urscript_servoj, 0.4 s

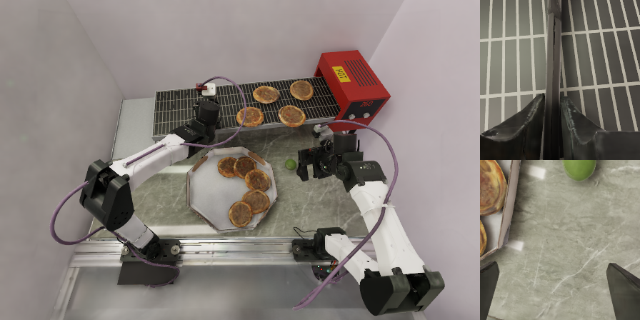R joints 3 55 54 -49 -12 -8, 240 -256 198, 61 25 -75, 30 -95 -7, 85. L joints -36 95 74 -4 -37 -14, 440 102 245, 94 5 -34, 5 -100 -1, 14. Camera -121 -3 856, 51 -1 -86, -1 -100 1
servoj([0.0578, 0.9541, 0.9398, -0.8490, -0.2157, -0.1329]) # right
rq_move(0) # right
servoj([-0.6344, 1.6531, 1.2957, -0.0629, -0.6383, -0.2500]) # left
rq_move(212) # left

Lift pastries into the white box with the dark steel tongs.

servoj([-0.6366, 1.6615, 1.2972, 0.0112, -0.7394, -0.2408]) # left
rq_move(255) # left
